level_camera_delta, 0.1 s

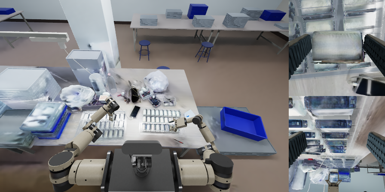R 270 1098 545, -69 72 10, -9 5 -99, 75. L -309 1060 622, -10 99 6, 6 -5 100, 68. Camera 1184, 1 76 65, 100 -2 0

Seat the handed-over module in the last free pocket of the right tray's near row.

R431491492502502501501 L556502466504507499489
